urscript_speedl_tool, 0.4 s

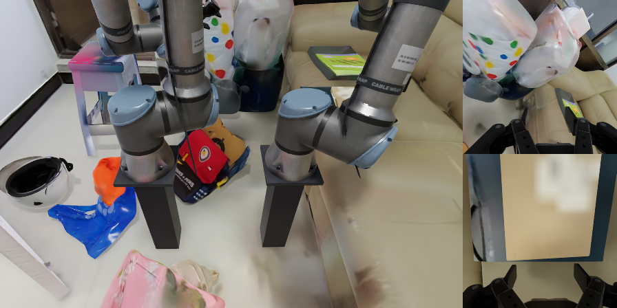R 609 519 904, 0 100 0, -1 0 100, 88. L -61 315 1053, 53 41 74, 71 -70 -12, 60. Camera 589, 1 69 73, 100 -2 0

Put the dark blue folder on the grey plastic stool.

speedl(in_tool([0.286, 0.017, 0.009, 0.01, 0.00, 0.07]), a=5) # right
rq_move(0) # right
speedl(in_tool([-0.135, 0.020, 0.110, -0.35, -0.16, -0.20]), a=5) # left
rq_move(79) # left
